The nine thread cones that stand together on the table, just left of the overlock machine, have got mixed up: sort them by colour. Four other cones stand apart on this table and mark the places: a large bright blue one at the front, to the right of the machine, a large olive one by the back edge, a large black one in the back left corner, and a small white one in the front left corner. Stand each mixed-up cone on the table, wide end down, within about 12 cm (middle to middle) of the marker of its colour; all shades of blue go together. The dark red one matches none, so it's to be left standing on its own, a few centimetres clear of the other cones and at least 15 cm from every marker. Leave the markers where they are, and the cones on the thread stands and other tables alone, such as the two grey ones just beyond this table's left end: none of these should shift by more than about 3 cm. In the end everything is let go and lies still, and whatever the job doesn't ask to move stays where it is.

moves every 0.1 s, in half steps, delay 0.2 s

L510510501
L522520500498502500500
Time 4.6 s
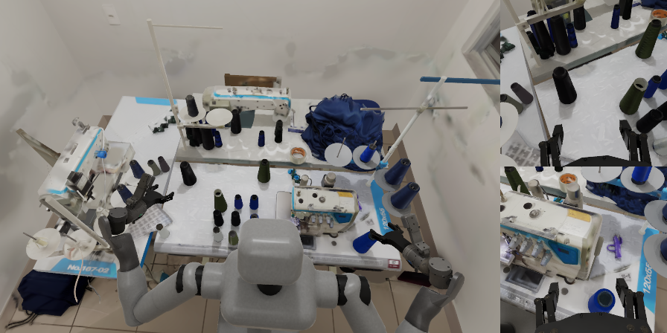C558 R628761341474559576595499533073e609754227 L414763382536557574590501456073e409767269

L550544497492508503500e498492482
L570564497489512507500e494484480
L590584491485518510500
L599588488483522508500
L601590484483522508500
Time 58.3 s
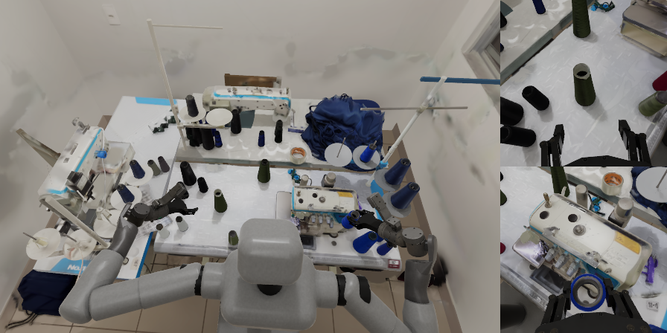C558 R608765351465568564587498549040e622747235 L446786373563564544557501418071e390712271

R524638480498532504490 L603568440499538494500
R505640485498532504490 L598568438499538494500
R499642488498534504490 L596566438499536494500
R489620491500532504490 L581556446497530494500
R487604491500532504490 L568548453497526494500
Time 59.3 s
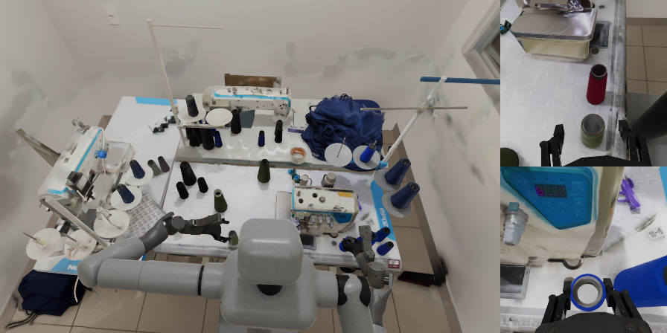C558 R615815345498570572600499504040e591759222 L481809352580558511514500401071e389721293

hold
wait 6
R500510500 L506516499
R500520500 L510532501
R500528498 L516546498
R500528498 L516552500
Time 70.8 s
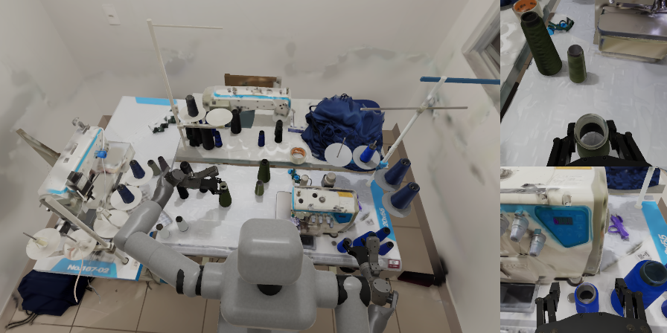C558 R615800340498549587600499503070e580750213 L478804411578560517522499402040e405739326

L590486602504486498490e583530566
L579496587502488498490e582530554
L554502559500490498490
L536504537502494498490
L512498521
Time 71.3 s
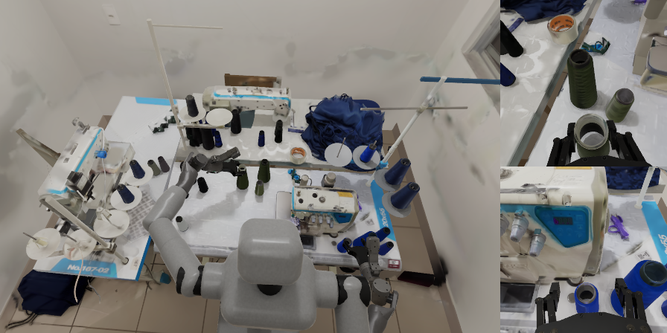C558 R615800340498549587600499503070e580750213 L499803433576560525532499405040e421745341

L505494510
L501492506
L502492504
L504490504
L502490504
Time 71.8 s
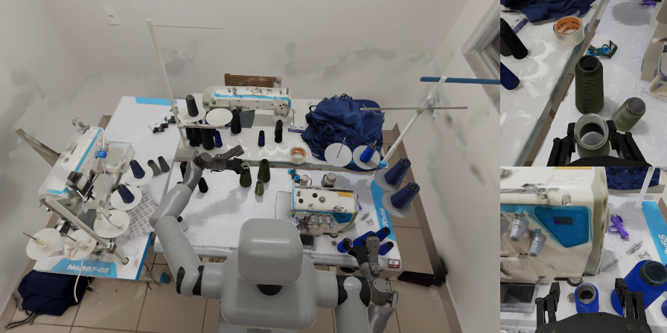C558 R615800340498549587600499503070e580750213 L500804435576559527534500406040e425746343

L502492502
L502496500
hold
hold
hold
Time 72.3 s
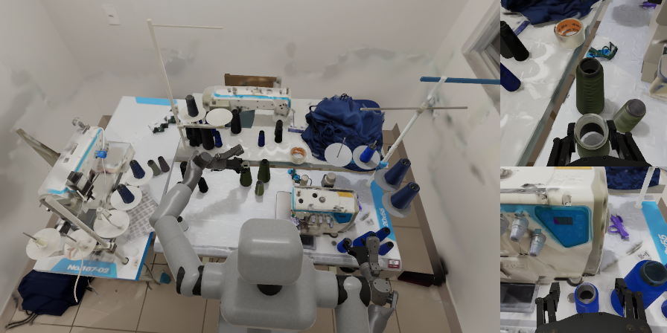C558 R615800340498549587600499503070e580750213 L501803436576559527534500406040e425746343

hold
L500508500
L500518502
L500526502
L500530498
L500526498
L500522498
L500516498498500500533
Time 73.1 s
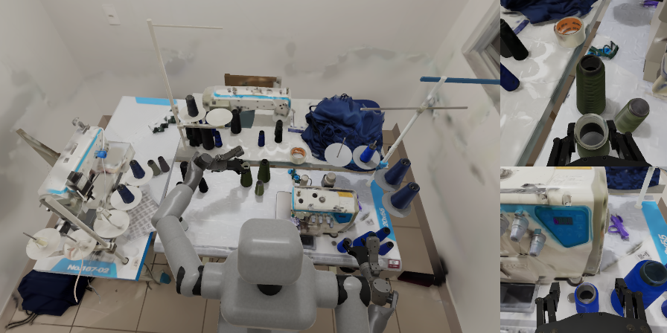C558 R615800340498549587600499503070e580750213 L501807436576558528534500406040e427747343

L500512498498500500533
L500510498498500502527
L498508498498500502508
L498508498
L498508498
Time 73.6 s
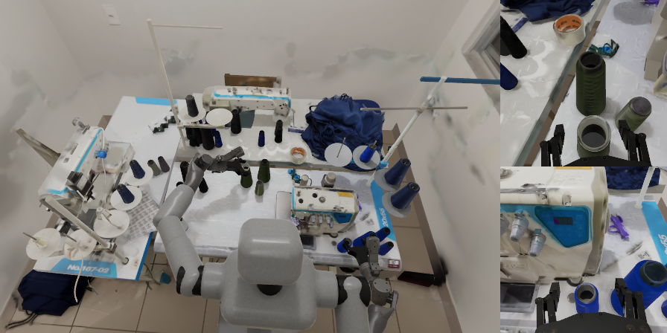C558 R615800340498549587600499503070e580750213 L501808436577558527534500406071e428747344

L498508496
L498506496
L498504498
hold
hold
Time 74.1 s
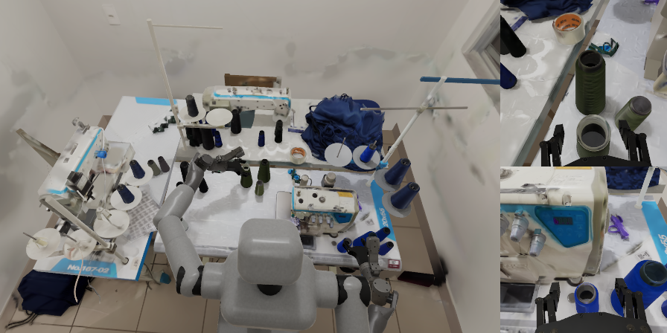C558 R615800340498549587600499503070e580750213 L501809436576559527534500406071e427747343

hold
L494486499
L490470497
L483438496
L479418494
L469408493
L465412489
L467440491
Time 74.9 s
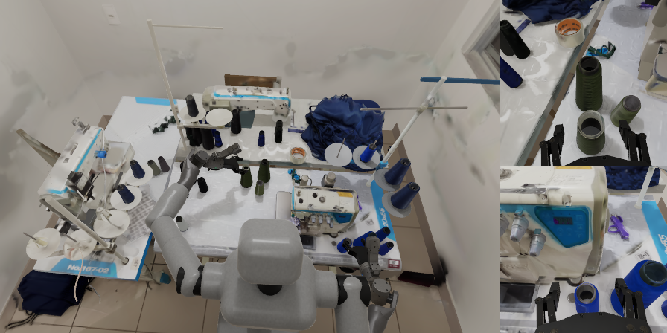C558 R615800340498549587600499503070e580750213 L496796434576560526534499406071e421743341

L475466492e478498482
L487488493e489506489
L498492498
L502496500
L502496500
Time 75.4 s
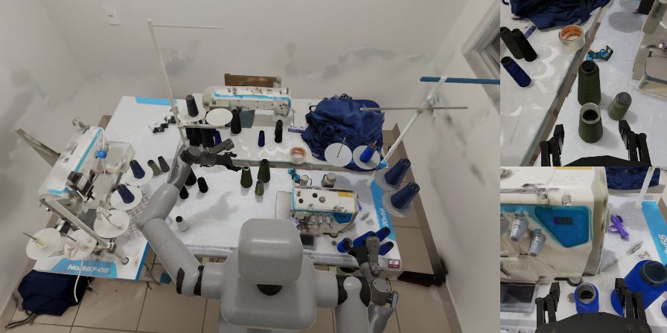C558 R615800340498549587600499503070e580750213 L490788432576559527534500406071e416740338

L502496500
L502496500
hold
hold
hold
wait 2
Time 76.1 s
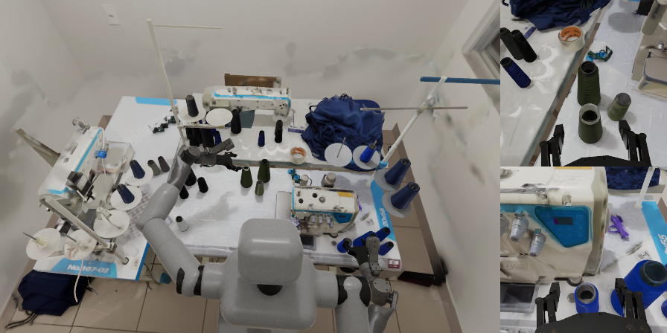C558 R615800340498549587600499503070e580750213 L490788432576559527534500406071e415740338

hold
hold
hold
hold
hold
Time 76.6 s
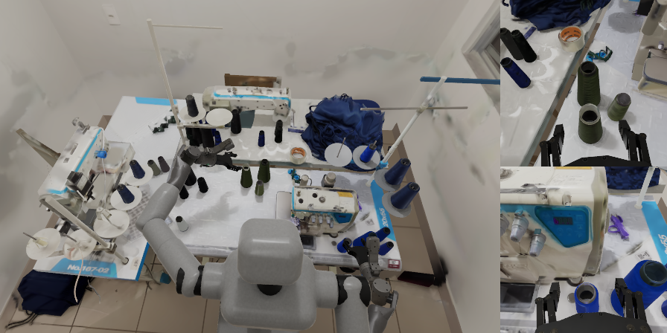C558 R615800340498549587600499503070e580750213 L490788432576559527534500406071e415740338

hold
hold
hold
hold
hold
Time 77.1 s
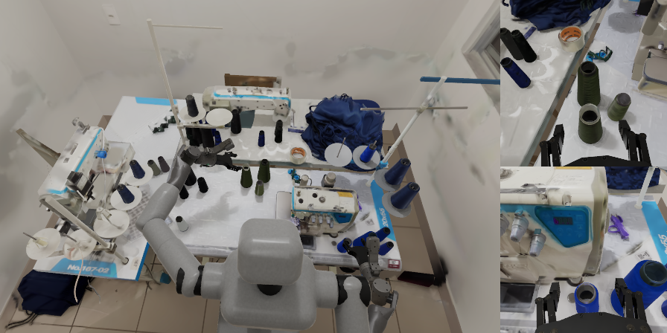C558 R615800340498549587600499503070e580750213 L490788432576559527534500406071e415740338

done
